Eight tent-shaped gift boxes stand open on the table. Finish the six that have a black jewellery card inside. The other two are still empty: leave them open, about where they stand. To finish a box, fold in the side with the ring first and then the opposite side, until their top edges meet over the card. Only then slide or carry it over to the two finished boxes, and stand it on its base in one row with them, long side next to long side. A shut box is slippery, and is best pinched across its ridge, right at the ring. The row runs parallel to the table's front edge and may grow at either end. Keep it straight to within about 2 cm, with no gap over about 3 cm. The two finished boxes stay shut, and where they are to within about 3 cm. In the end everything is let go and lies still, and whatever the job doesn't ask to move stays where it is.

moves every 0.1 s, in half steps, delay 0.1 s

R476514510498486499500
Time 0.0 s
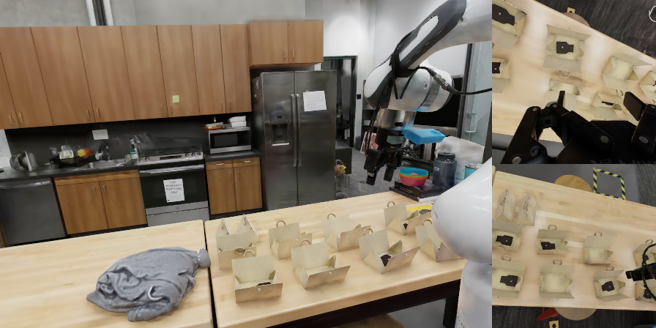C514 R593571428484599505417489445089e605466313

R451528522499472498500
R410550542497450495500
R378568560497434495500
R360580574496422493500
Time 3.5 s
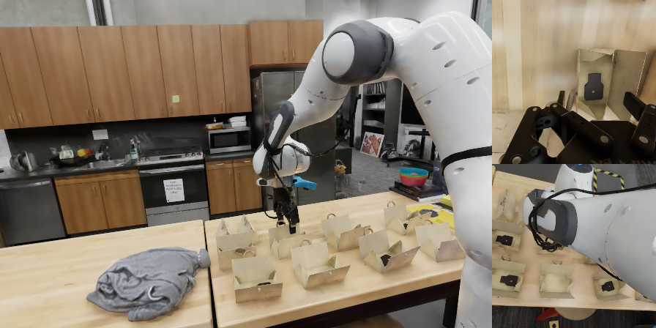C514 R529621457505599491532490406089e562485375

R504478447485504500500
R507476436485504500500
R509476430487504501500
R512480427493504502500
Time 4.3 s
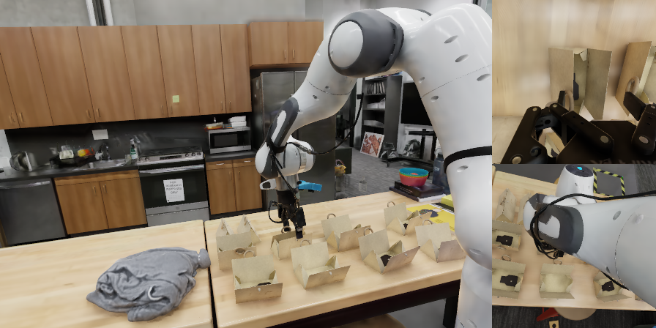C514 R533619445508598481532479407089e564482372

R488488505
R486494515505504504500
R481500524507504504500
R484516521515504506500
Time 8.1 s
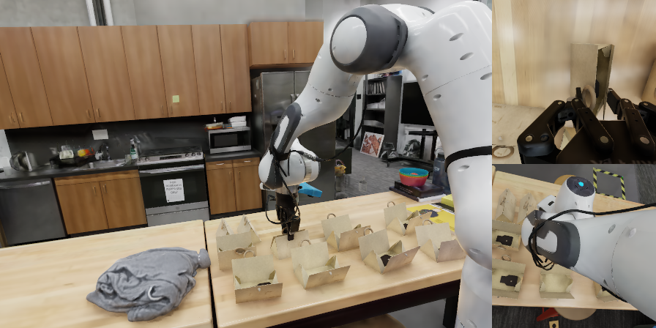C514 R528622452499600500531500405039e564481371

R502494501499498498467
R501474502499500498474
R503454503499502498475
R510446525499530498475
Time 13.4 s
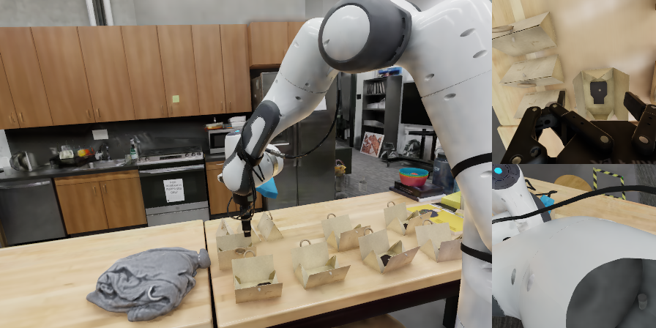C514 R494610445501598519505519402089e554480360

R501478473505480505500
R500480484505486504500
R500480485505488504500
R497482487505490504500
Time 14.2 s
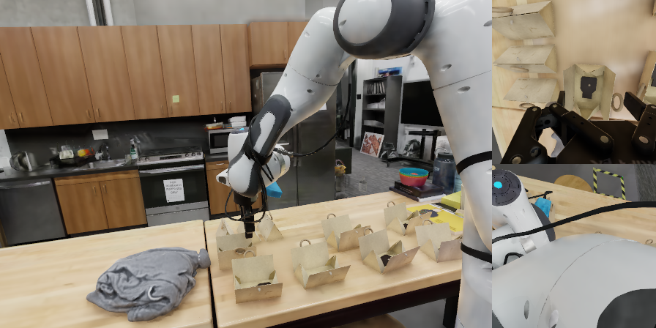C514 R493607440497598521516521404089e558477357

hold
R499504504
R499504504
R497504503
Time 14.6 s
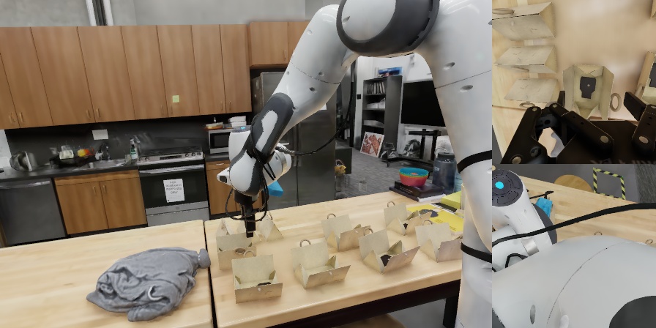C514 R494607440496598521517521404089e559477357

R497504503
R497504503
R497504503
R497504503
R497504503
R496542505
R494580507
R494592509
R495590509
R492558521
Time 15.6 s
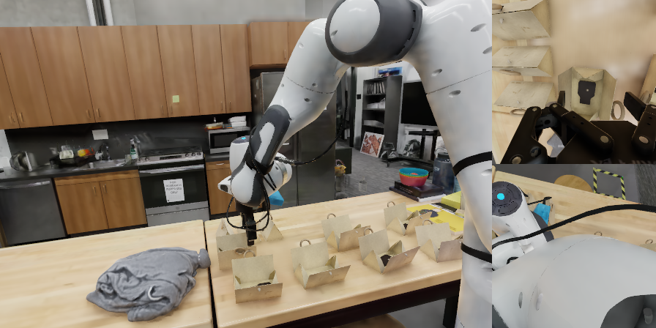C514 R494615440497598521518521404089e555480360

R487526534
R485504541
R483496545
R486496544
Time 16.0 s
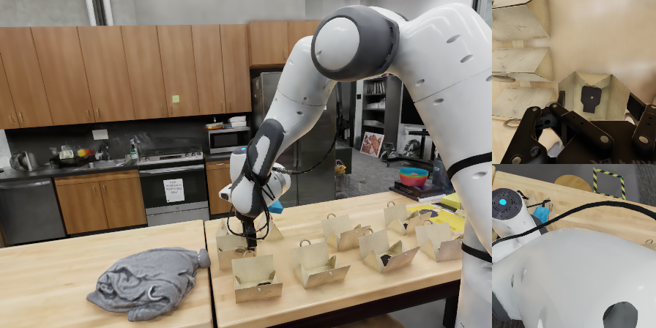C514 R494621444497598522517522404089e551484364

R486500542
R494500509488498499500
R499498475480498497500
R490494460474498495500
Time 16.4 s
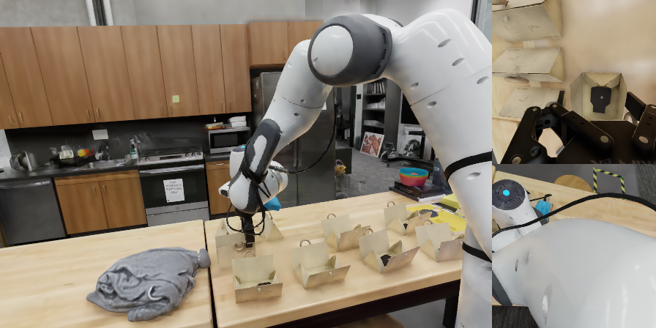C514 R493621448497598521516521404089e551485366

R481488457472498496500
R464484472478498498500
R452484485482498499500
R462490504488498499500
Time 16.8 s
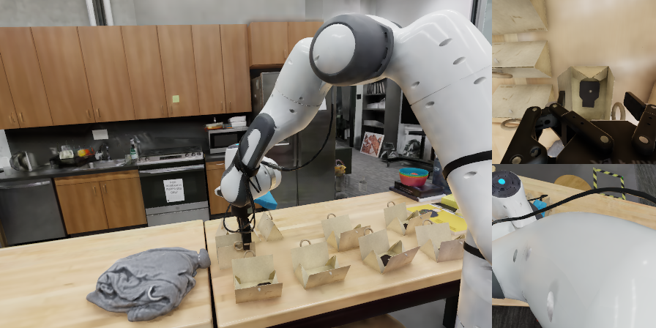C514 R490620444498599511516511402089e552486367

R472496519490498499500
R482502535492498498500
R488502544494498498500
R488502544494498498500
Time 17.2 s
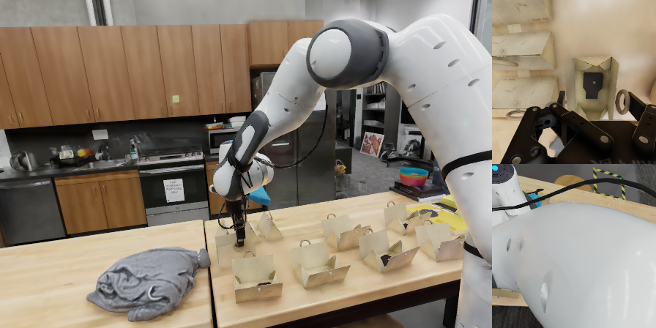C514 R486619446499600509516509402089e551488369

R486502542494498500500
R486512527494498500500
R488522513494498500500
R492534490492498500500
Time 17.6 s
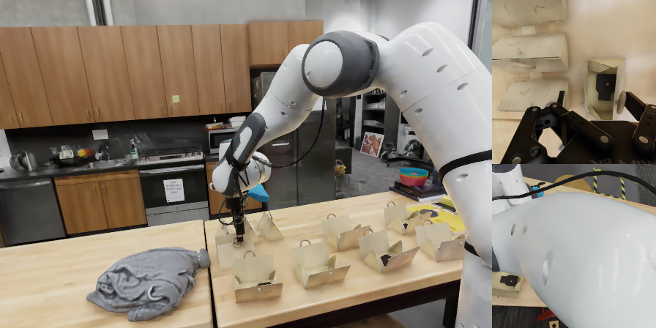C514 R485619453499600509516509402089e549491372

R495540472490498499500
R497534460490498499500
R500524454489498501500
R501510457489498501500
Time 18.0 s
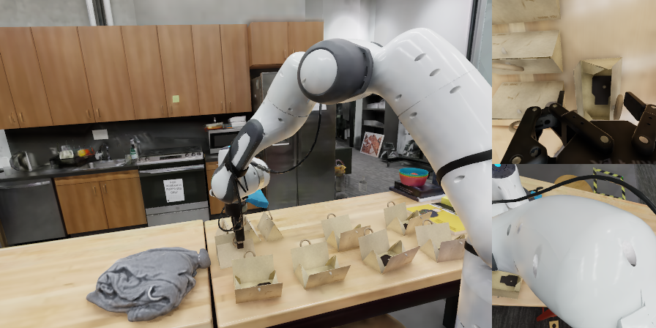C514 R485625450500600506516506402089e548493373

R502498461489498501500
R500486463489498501500
R498474462489498501500
R499474466490498499500
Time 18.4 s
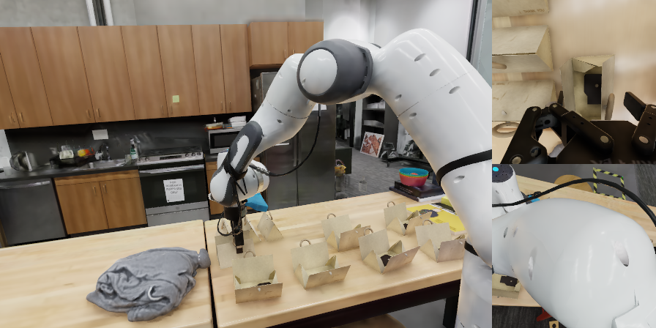C514 R484627446500600504516504401089e548493373

R504476472492498500500
R506480477492498500500
R508484479492498500500
R508486479494498500500
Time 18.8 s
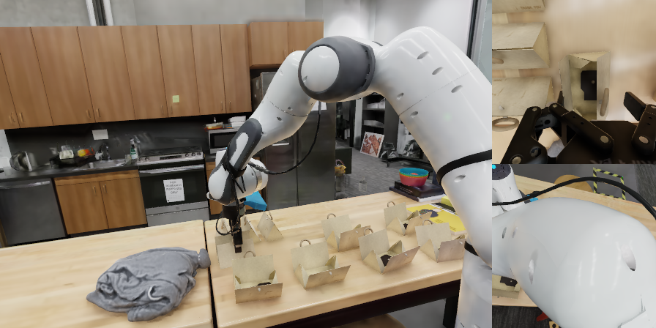C514 R484625445500600503516503401089e548492372

R507486481494498500500
R507486483
R506490487
R502494492
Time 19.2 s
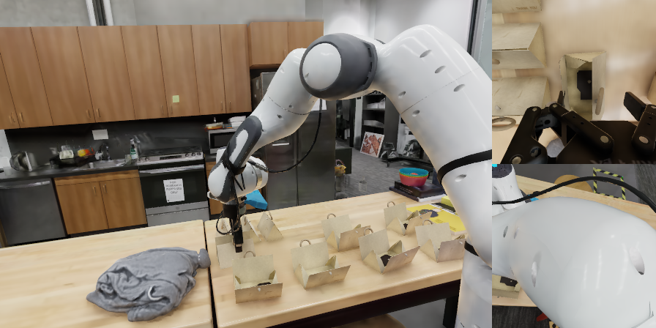C514 R484624443500600500517500401089e549491372

R501498496
hold
hold
R498504501
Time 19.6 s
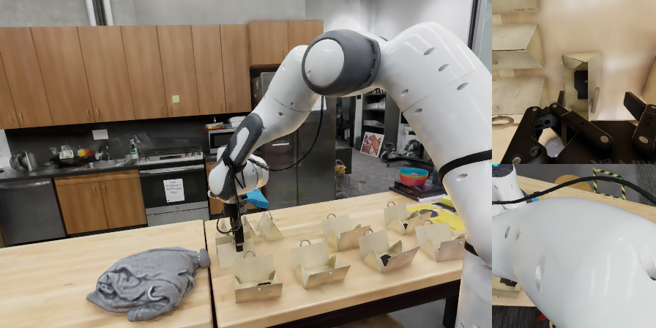C514 R485623442500600499517499402089e549490371

R498502501
R498502501
R498502501
R498502501
R497502503
R497502503
R499502504
R499502504
R495494509500492500460
R494486513500482500460
R494486513500484500460
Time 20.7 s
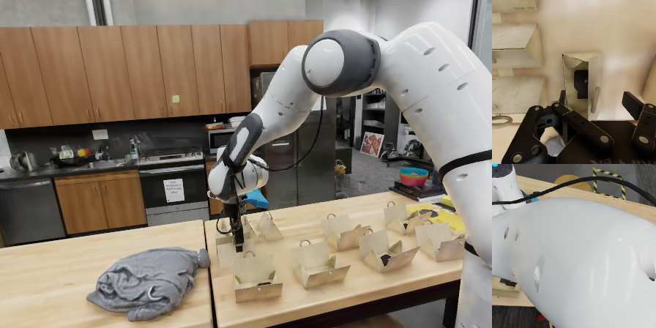C514 R484623442500600499519500402080e549490371

R497488512500488500460
R500492508498494499460
R503496505499496498460
R503496505499498498460
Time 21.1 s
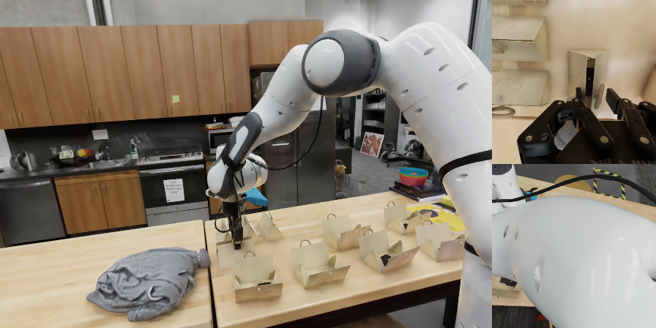C514 R483622443499600500524500403039e549490371

R503496505499498498467
R505460505498500499475
R506426508500502500475
R531382515500520500475
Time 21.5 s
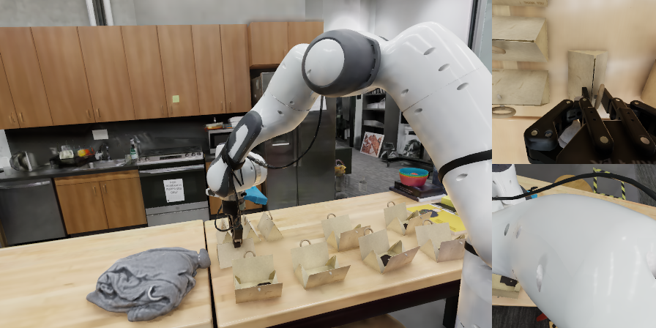C514 R484620444500600499524499403026e550489371

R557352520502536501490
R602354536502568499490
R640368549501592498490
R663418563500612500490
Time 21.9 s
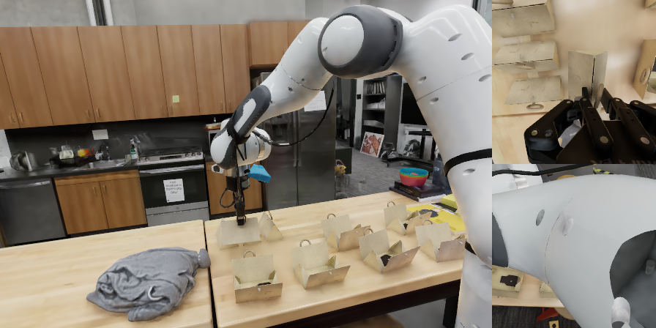C514 R491601450500600500506500400021e557483367

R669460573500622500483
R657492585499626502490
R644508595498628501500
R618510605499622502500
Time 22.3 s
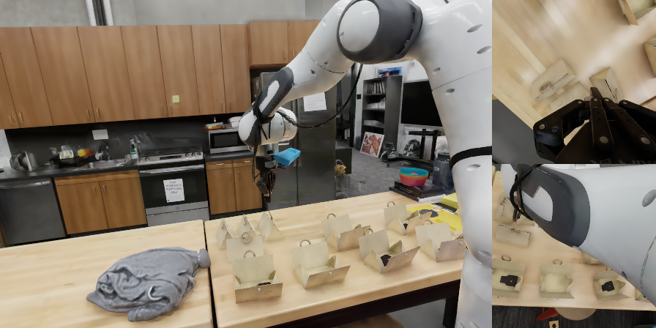C514 R517592463500600500449500414000e565478366

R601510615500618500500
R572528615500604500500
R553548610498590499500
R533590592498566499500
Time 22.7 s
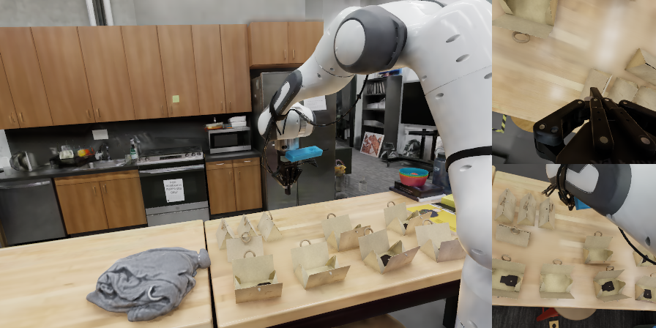C514 R534592478499600500411499454000e566481372

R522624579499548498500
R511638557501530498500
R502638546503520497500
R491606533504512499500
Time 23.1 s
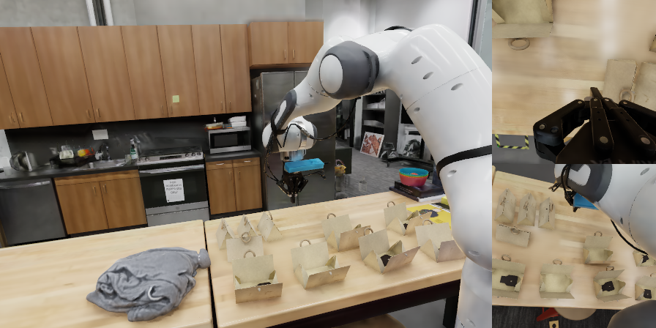C514 R539607486500600498403499474000e563491382

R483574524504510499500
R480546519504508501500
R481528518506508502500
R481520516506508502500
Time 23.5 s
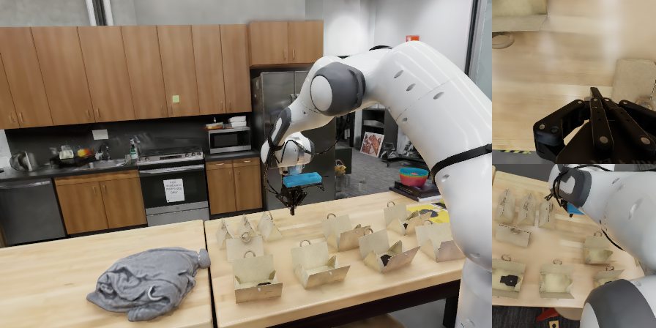C514 R538618488501600498403500475000e560497386

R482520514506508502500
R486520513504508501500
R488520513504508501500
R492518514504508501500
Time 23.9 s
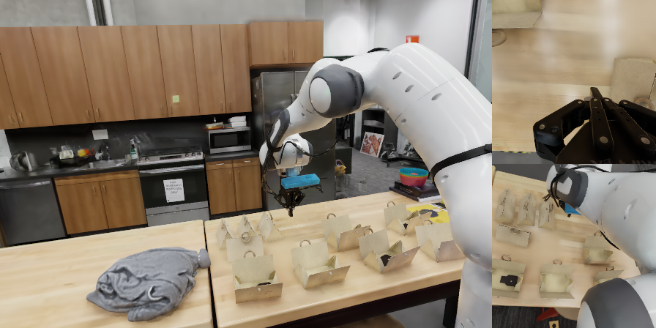C514 R537620488501600498403500475000e559498387

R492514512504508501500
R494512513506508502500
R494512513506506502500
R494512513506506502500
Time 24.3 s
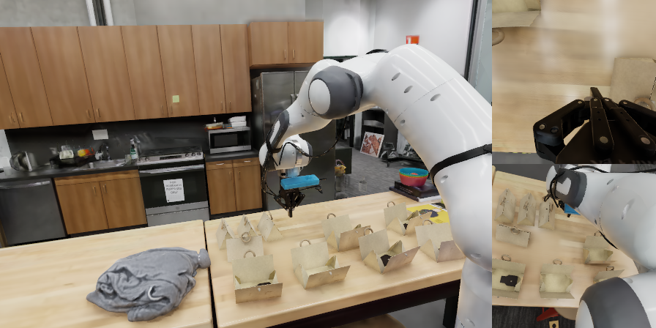C514 R536620488501600498403500476000e559499387

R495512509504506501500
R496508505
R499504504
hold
